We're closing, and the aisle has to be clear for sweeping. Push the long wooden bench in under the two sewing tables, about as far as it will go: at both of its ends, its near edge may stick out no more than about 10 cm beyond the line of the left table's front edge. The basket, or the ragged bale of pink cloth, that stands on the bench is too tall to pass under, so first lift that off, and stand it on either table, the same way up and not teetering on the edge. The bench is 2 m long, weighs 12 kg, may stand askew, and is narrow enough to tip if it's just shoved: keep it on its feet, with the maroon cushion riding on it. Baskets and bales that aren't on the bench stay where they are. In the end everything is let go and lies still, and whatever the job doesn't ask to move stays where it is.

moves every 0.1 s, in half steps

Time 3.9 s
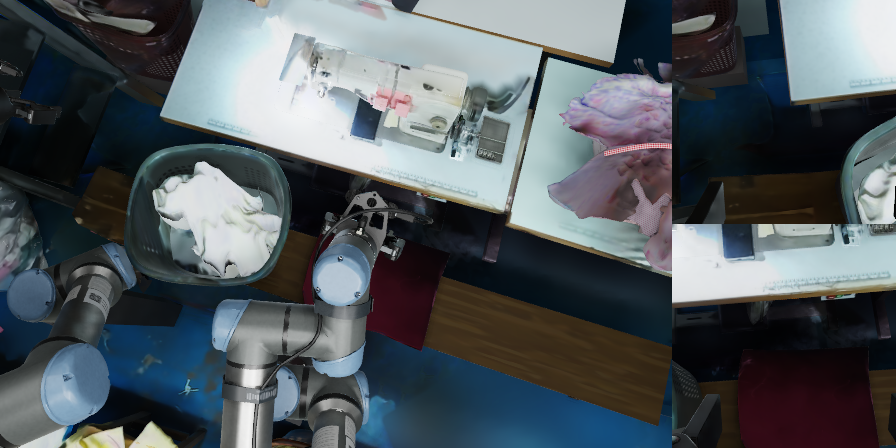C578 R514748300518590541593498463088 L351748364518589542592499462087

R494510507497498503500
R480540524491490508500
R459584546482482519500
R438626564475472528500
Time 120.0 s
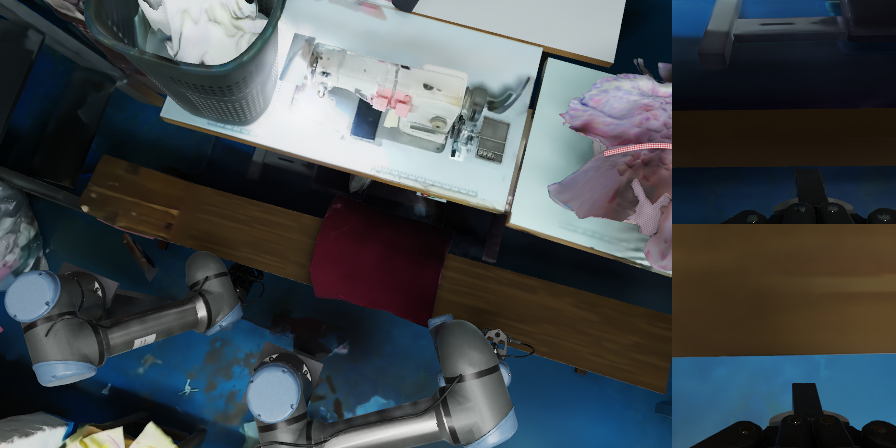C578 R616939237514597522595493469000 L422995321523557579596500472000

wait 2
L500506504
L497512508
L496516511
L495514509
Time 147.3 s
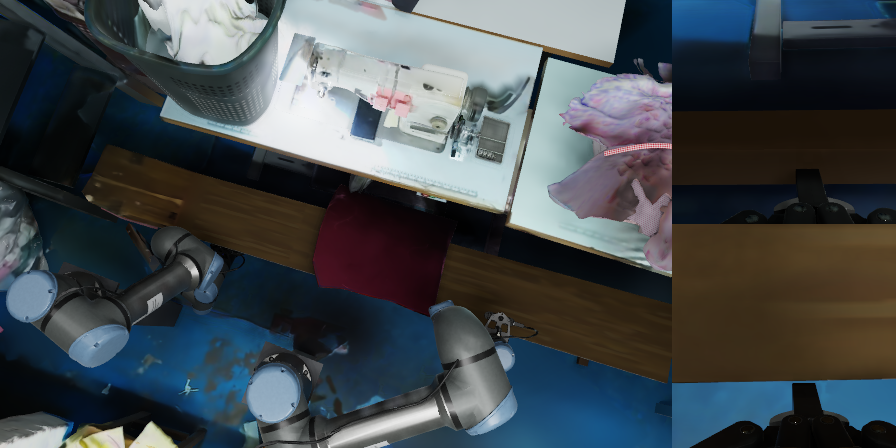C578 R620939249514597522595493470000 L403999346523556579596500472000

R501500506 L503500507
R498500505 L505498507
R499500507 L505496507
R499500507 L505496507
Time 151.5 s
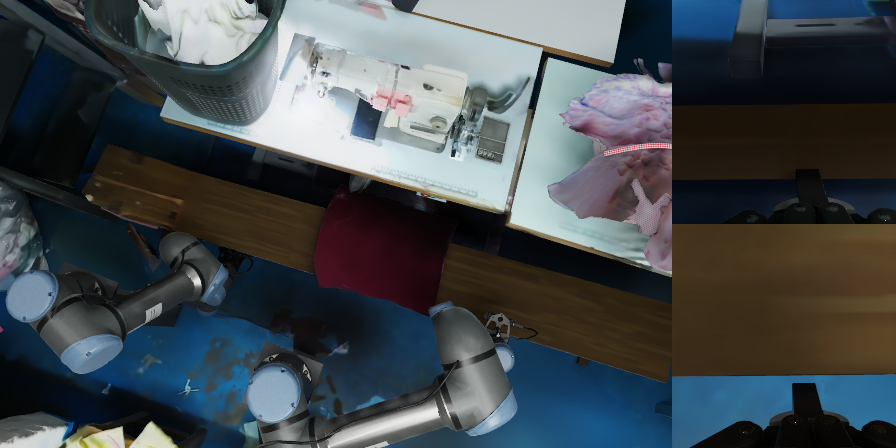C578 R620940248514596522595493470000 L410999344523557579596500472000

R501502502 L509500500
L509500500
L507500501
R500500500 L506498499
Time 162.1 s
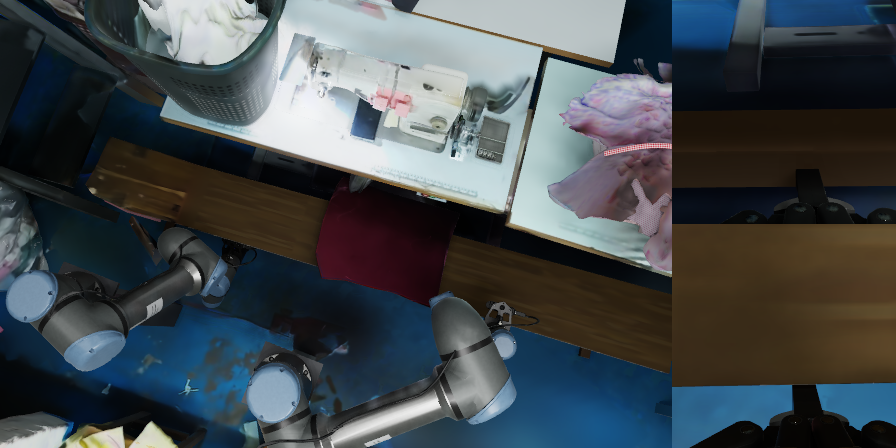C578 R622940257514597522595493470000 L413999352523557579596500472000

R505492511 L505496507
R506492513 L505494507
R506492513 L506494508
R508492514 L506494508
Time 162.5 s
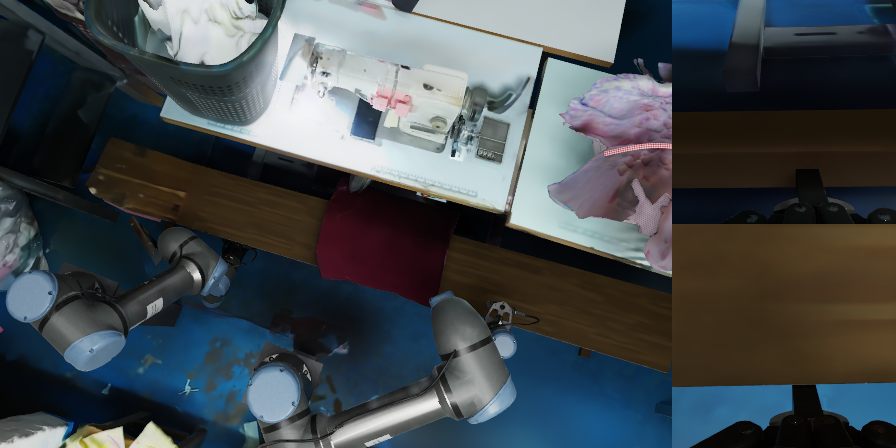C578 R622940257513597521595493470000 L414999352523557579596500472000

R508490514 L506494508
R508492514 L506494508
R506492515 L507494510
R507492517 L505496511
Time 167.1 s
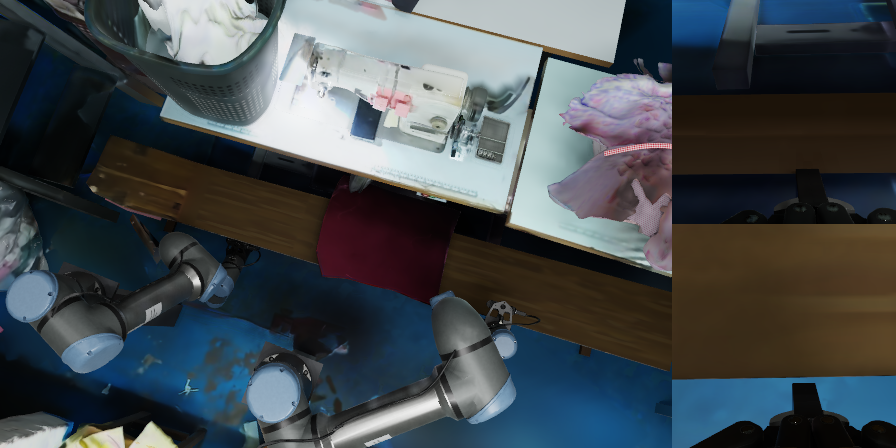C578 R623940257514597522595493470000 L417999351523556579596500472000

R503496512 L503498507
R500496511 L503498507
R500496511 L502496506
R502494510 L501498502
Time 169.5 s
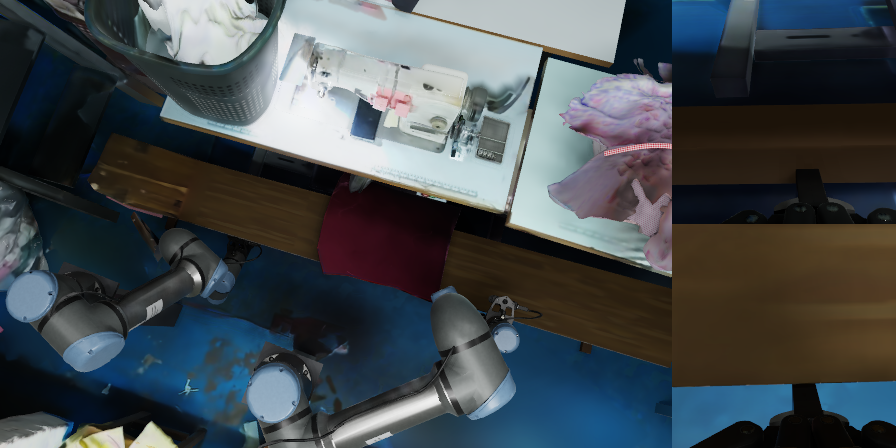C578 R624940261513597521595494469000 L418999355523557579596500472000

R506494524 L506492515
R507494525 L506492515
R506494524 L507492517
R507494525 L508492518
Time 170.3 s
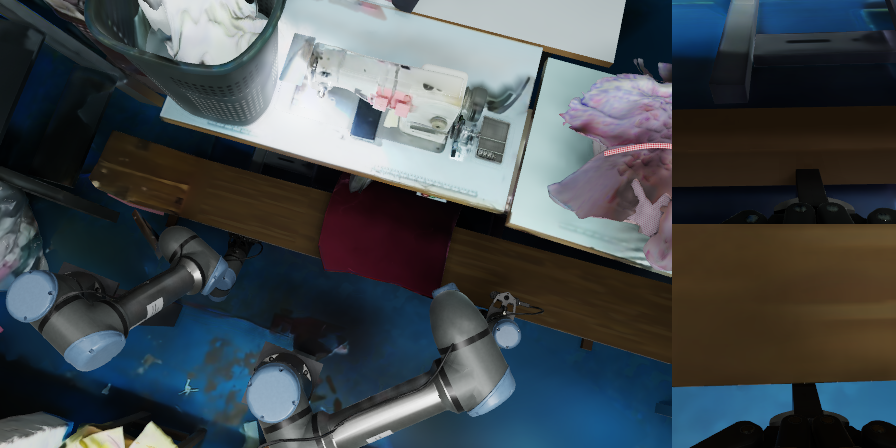C578 R625940263513597521595494469000 L419999357523557579596500471000

R494502492 L498502490
R498500494 L496502491
L497502493
L496504495
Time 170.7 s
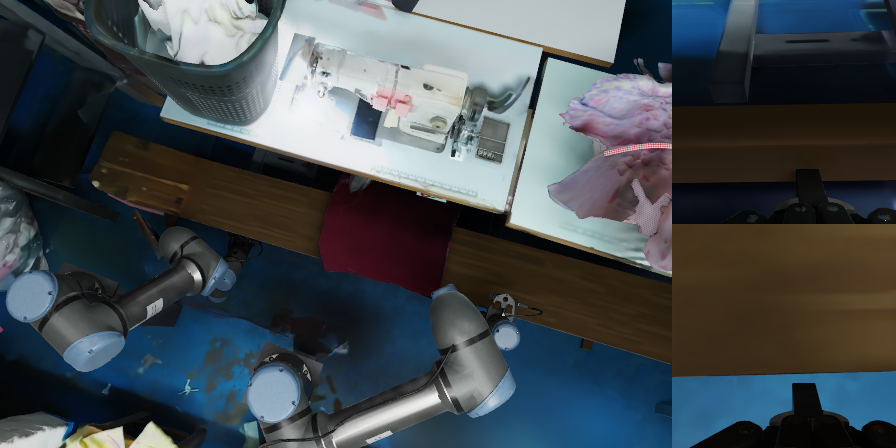C578 R624940262513597521595494469000 L419999356523557579596500471000

L497504497
L497504497
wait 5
R501500502 L507500497
R501502502504498498500 L515502495502500499500
L523502492
R500504500 L524502494
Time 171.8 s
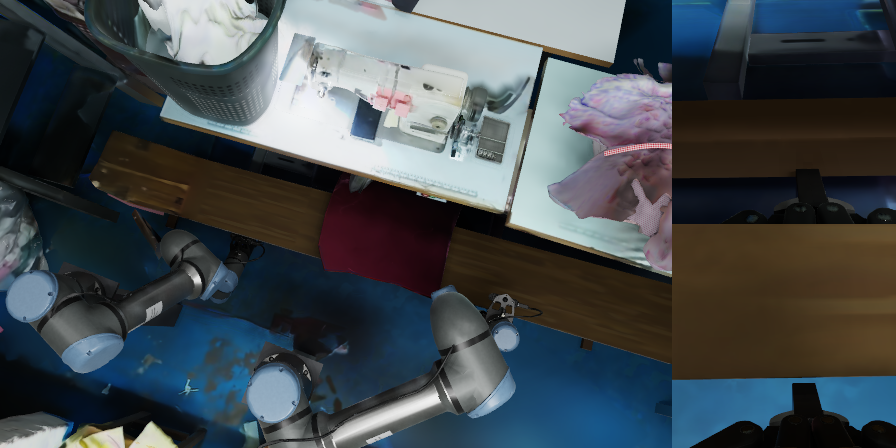C578 R624940263514596523595493470000 L421999355523556579596500472000

R499504498 L515502494
R497504499 L514500496
R497504499 L514502496
R497504499 L515502495
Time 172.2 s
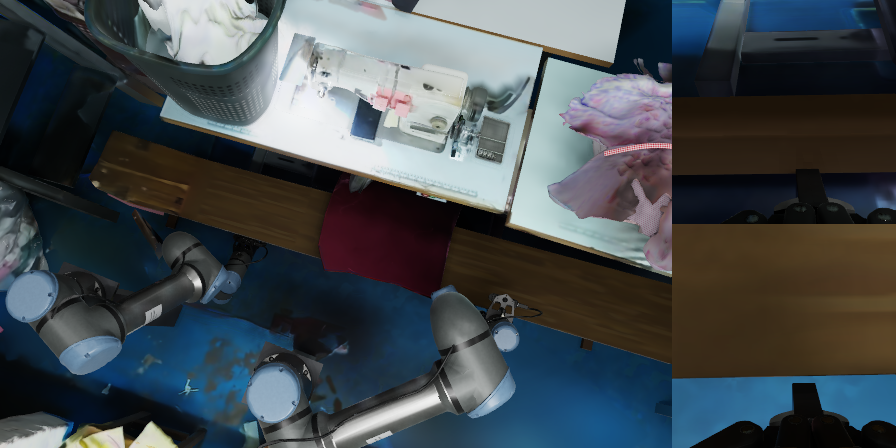C578 R624940263514596523595494470000 L423999354523556579596500472000

R498504501 L514500496
L511500495
L513500494
L514500498
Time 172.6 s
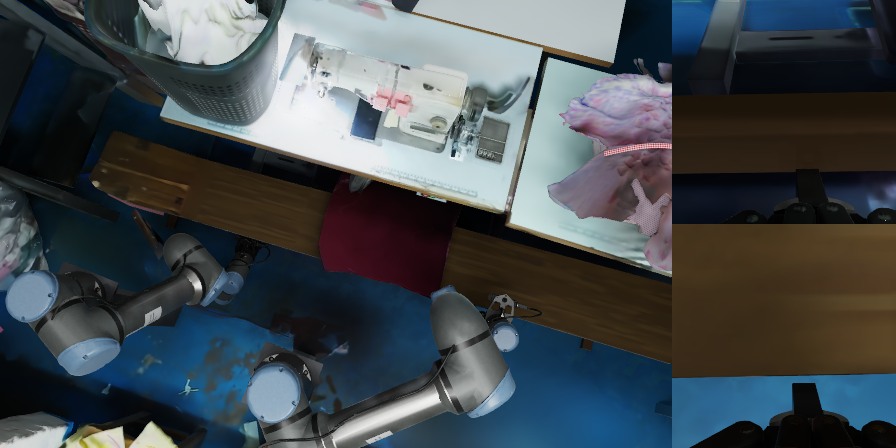C578 R624940263514596523595494470000 L425999354523556579596500472000

R500502500 L512500497
L510500498
L509502496
L507502497
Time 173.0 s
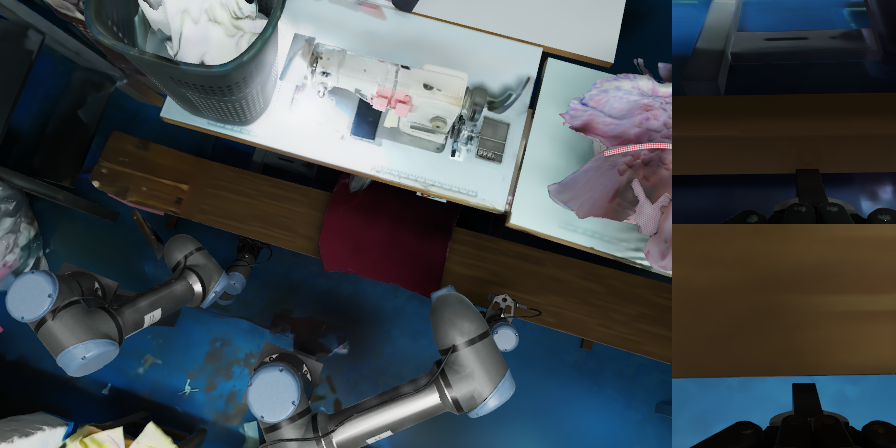C578 R624941263514596523595494470000 L427999353523556579596500472000

L507500497
R500502500 L506500498
L507500497
L508500499
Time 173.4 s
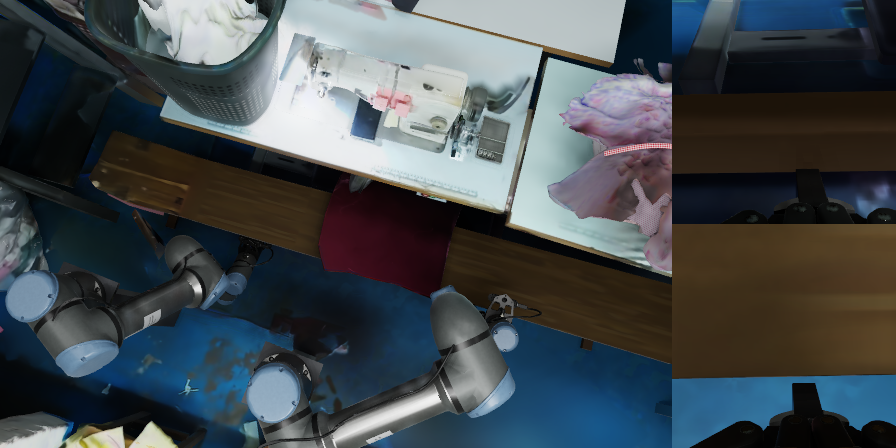C578 R624941263514596523595494470000 L428999353523556579596500472000

L507500497
L506500498
L506500498
L506500499
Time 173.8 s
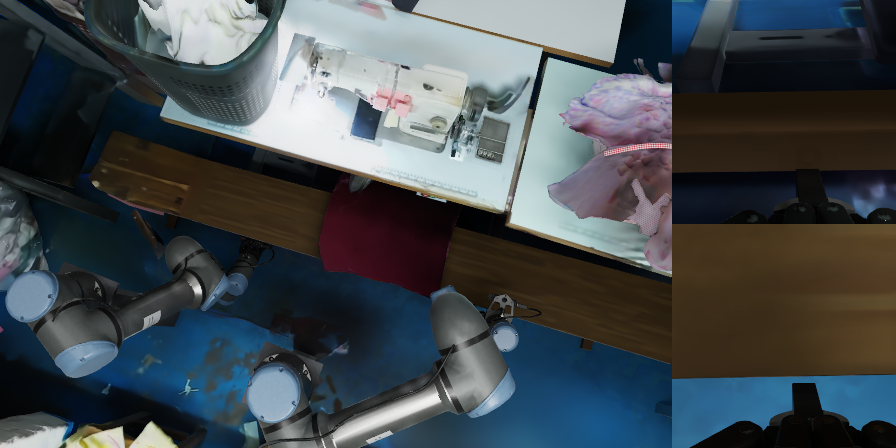C578 R624941263514596523595494470000 L429999353523556579596500472000

L508500499
R500502500 L507500497
R500502500 L505500496
R500500500
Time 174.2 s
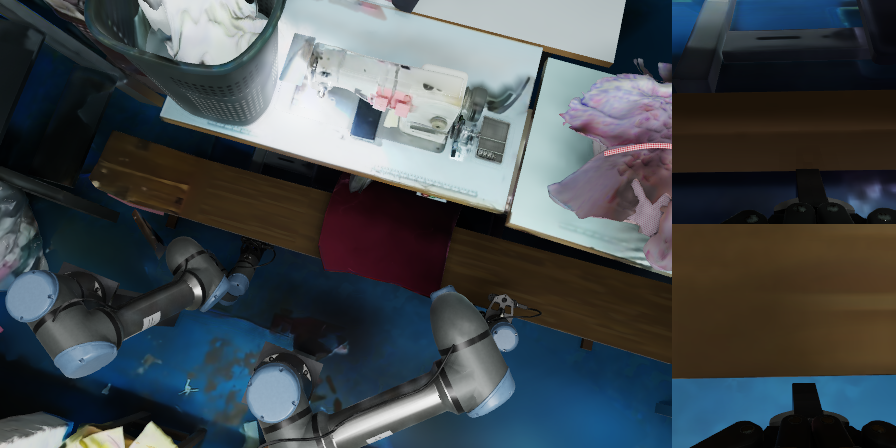C578 R624941263514596523595494470000 L430999352523556579596500472000

R500496500 L500498500
R500496500
R501496502
L503496503
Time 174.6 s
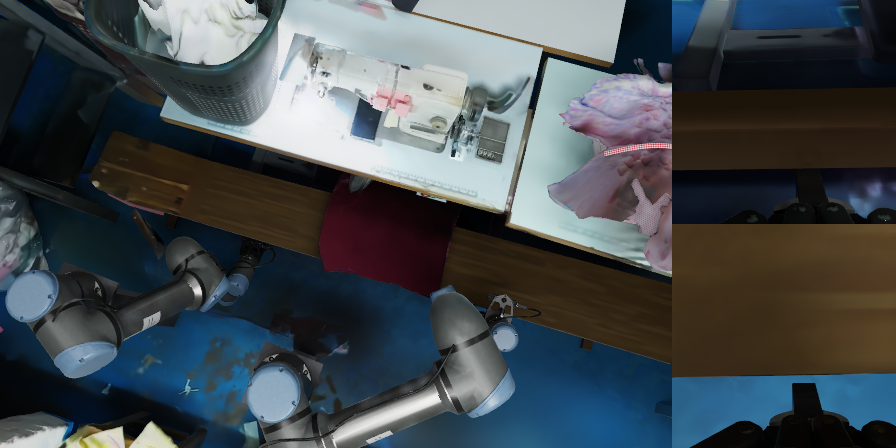C578 R624941263514596523595494470000 L430999352523556579596500472000

L503496501
hold
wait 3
R500500504 L502500504
R502500510 L503500507
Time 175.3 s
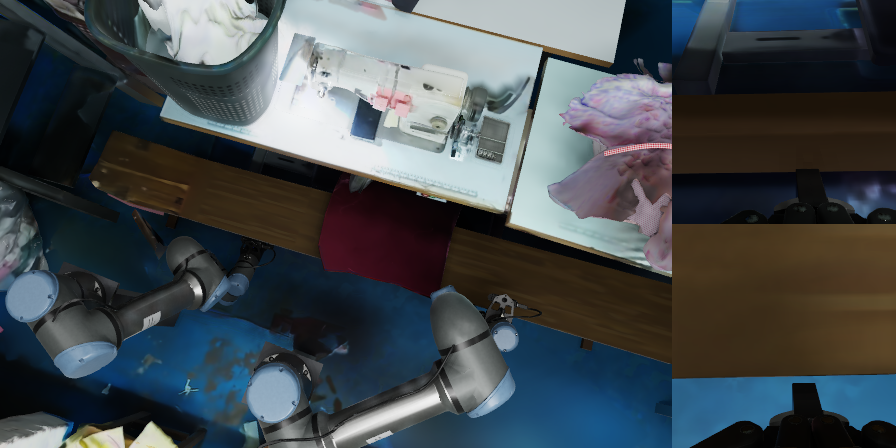C578 R624941263514596523595494470000 L430999352523556579596500471000

R503500512 L504500509
R504498509 L501500508
R501498506 L501500506
R501498508 L502498506
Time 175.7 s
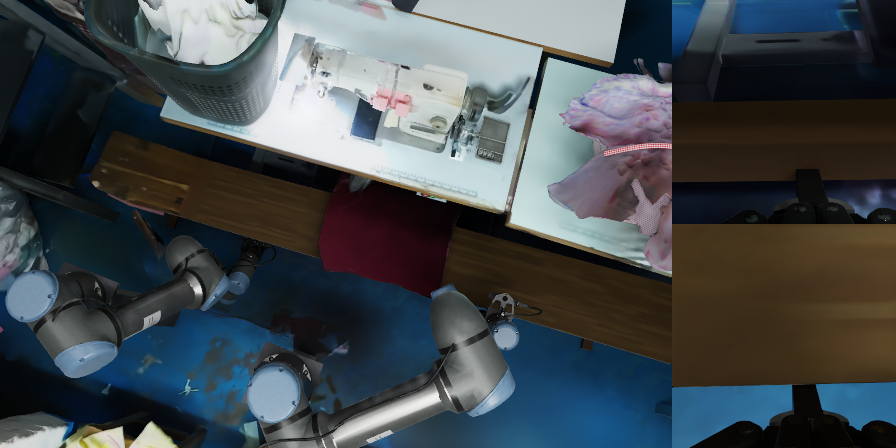C578 R624941264514596523595494470000 L430999354523556579596500471000

R501496508 L502498504
R502496510 L502498504
R503496512 L502498506
R505494511 L502496506
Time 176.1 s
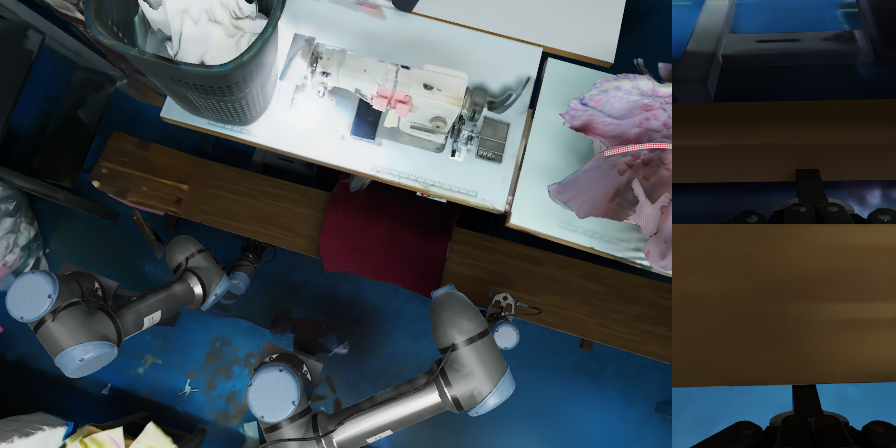C578 R624941264514596522595494469000 L430999354523556579596501471000

R504494514 L505496507
R504494514 L505494507
R505492515 L506494508
R505492517 L504494509
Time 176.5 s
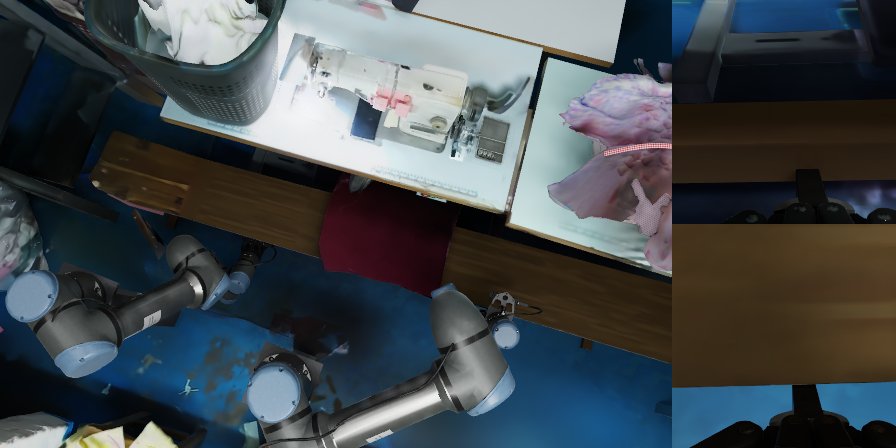C578 R624940264513597522595494469000 L431999354523557579596501471000

R505492517 L504494509
R507494517 L505494511
R506494515 L505494511
R507494517 L505494511
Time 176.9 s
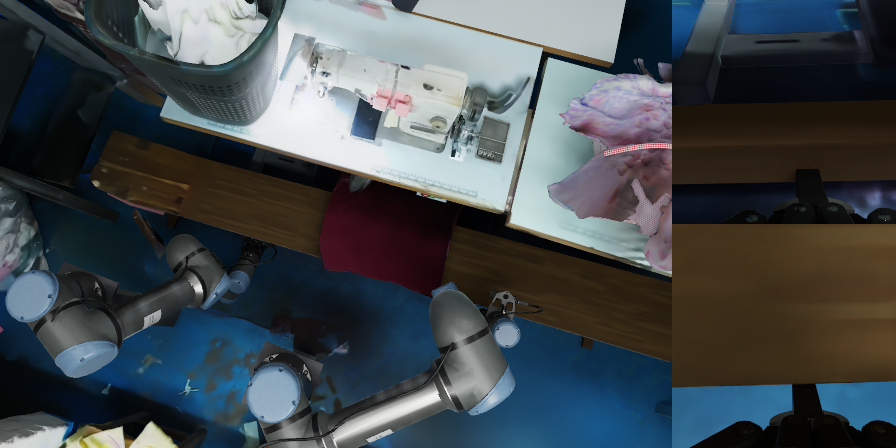C578 R625940265513597522595494469000 L431999354523557579596501471000

R505494517 L505494511
R505494517 L506494513
R505494517 L506494513
R505496517 L506494513
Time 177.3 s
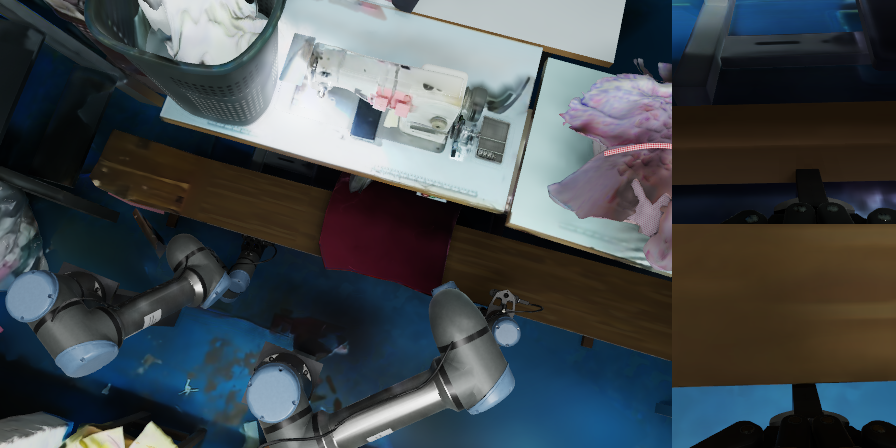C578 R625940266513597522595494469000 L431999355523557579596501471000

R505496517 L506492513
R505496517 L506492515
R505496517 L506492515
R505496517 L506492515
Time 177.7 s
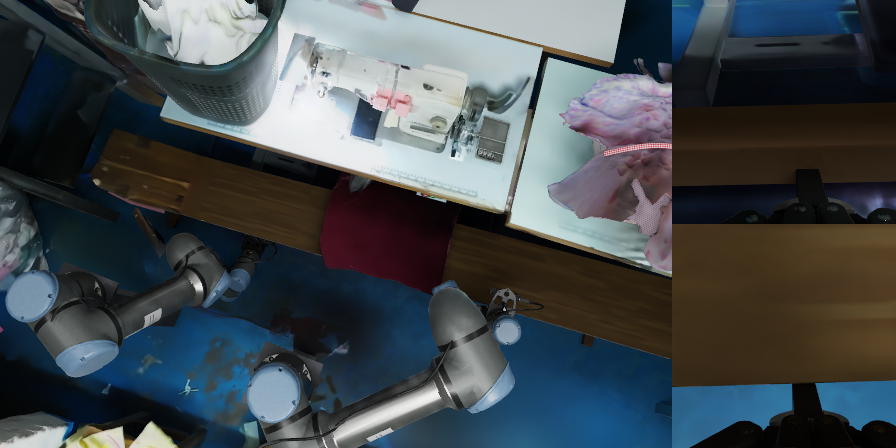C578 R625940267513597522595494469000 L431999356523557579596501471000

R505496517 L506492515
R500500500500500500500 L500500500
R500500500
R492502486 L498504490
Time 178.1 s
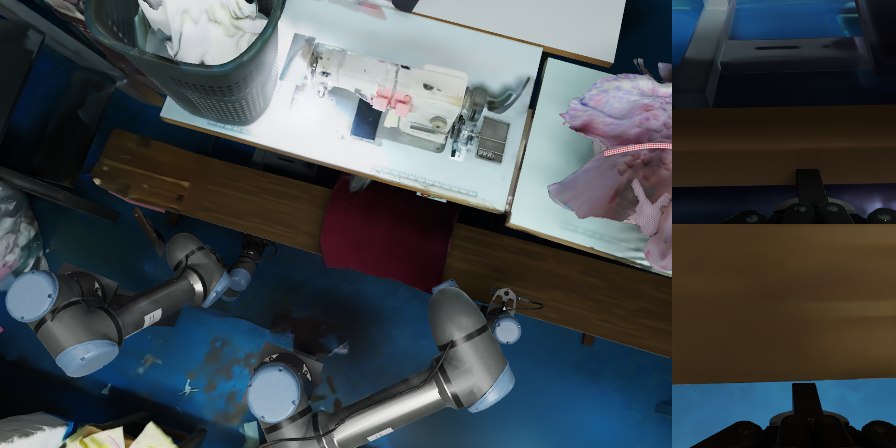C578 R625940267513597522595494469000 L432999356523556579596500471000

R495502489 L496504491
R500500491 L496504491
R503500497 L497502497
L497502497
L497502497
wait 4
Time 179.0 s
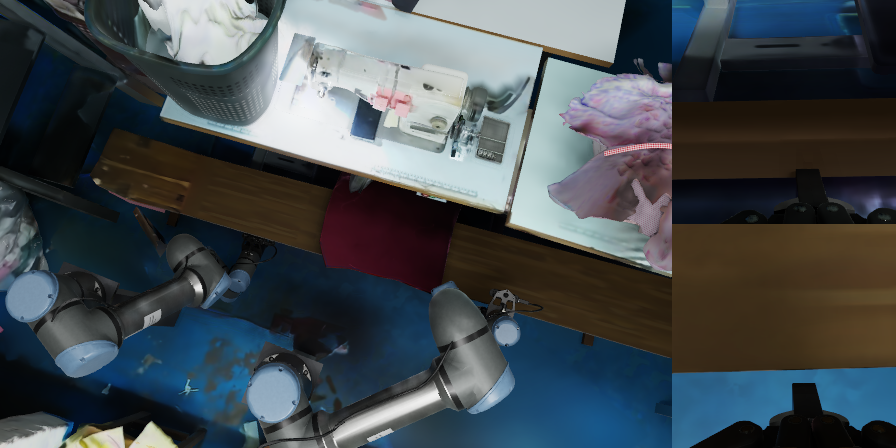C578 R625940266513597522595494469000 L431999355523556579596500472000

hold
L507504497487500506500
R498502501499498498500 L517504493475500508500
L527502493479500507500
L530496498492500501500
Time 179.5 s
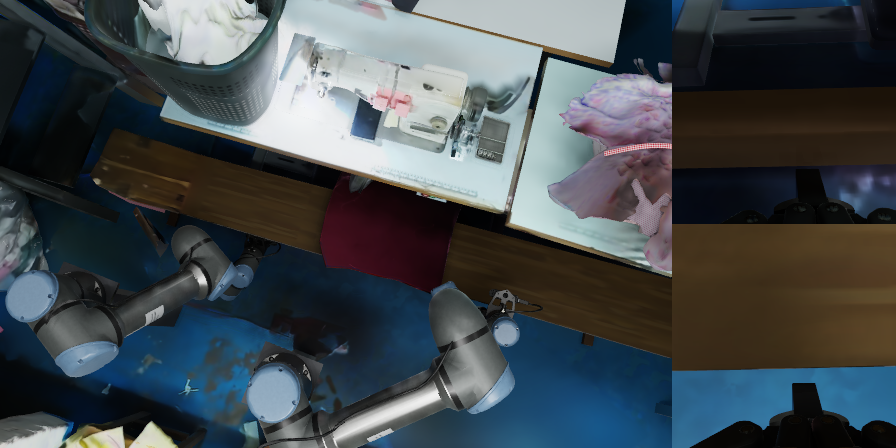C578 R625940266514596522595493470000 L434999354521565573596501472000

R499502503 L529500496
R499502503 L525500493
R500502504 L532498497
R499502503 L528500494
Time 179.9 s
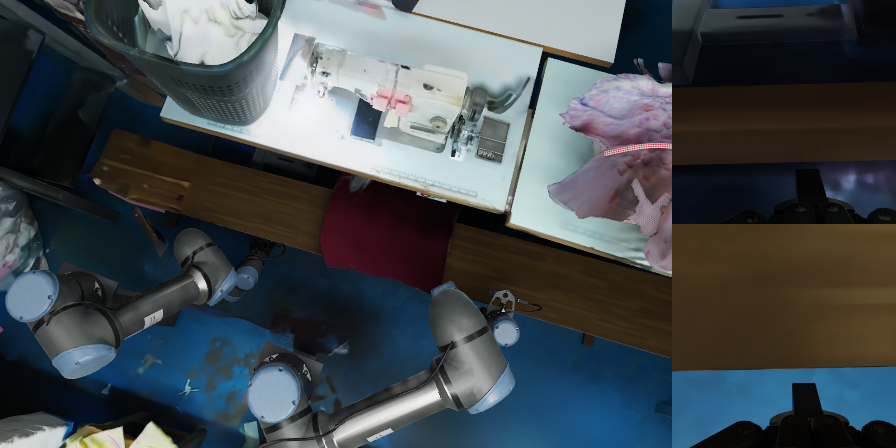C578 R625940266514597522595493470000 L437999352521566573596501471000

R500502504 L532498497
L528500494
L518500497
L516500497
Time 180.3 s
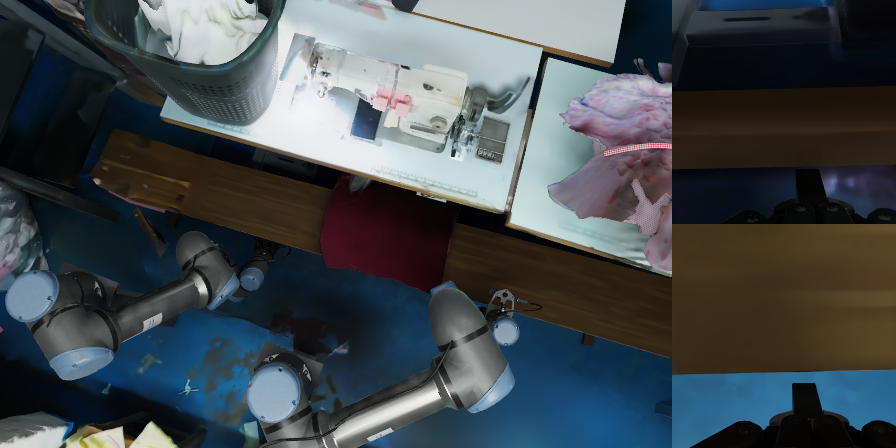C578 R625940266514597522595493470000 L442999351521565573596501471000

R501502502 L515500495
L517500495
L516500497
L517500499
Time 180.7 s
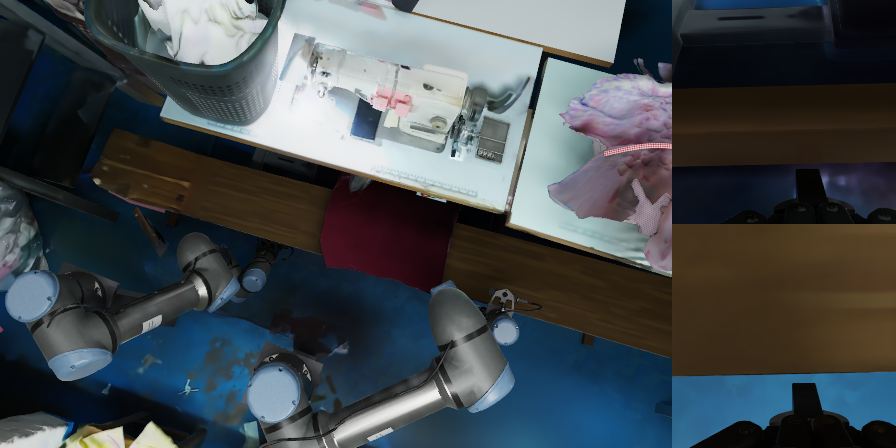C578 R625941266514597522595493470000 L444999350521565573596501471000

L516500497
L512500497
L510500498
L512500497
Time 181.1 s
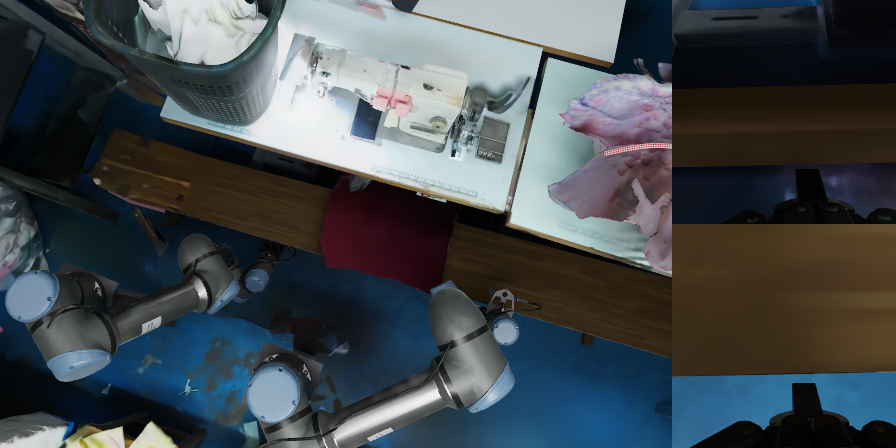C578 R625941266514597522595493470000 L447999350521565573596501471000

L512500497
L510502498
R500502500 L508500499
L508500499
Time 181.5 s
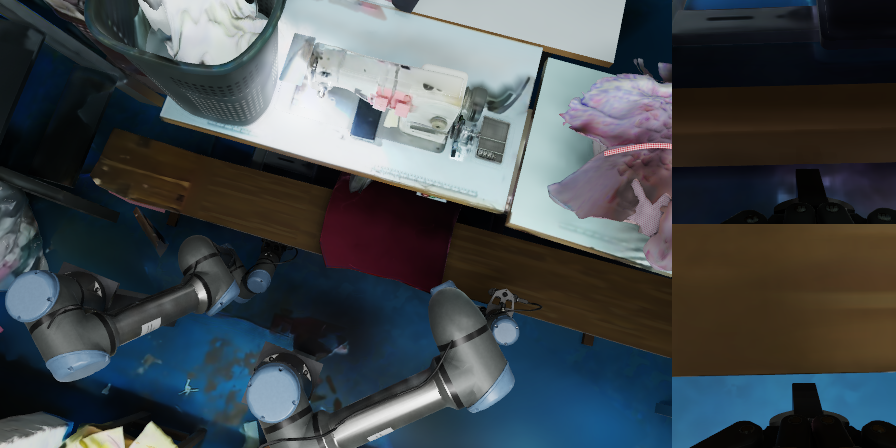C578 R625941266514596522595493470000 L448999349521565573596501471000

L506500499
L507500501
L506500499
L506500498
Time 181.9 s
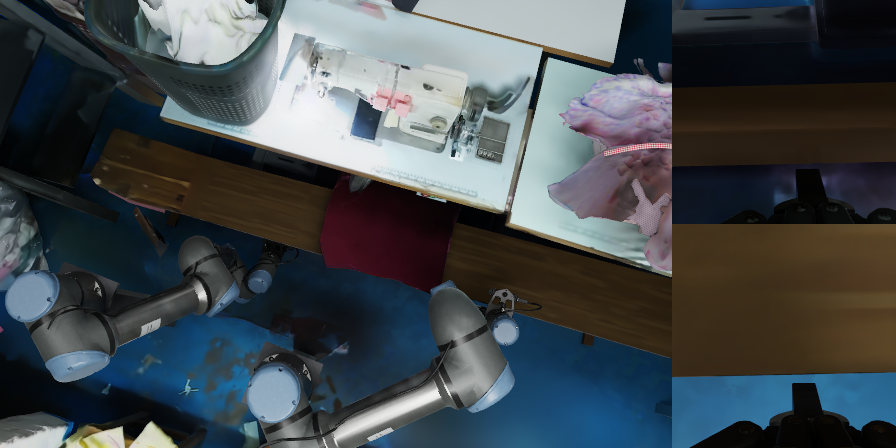C578 R625941266514596522595493470000 L449999349521565573596501471000

L506500499
L506500499
L509500500
L506500498
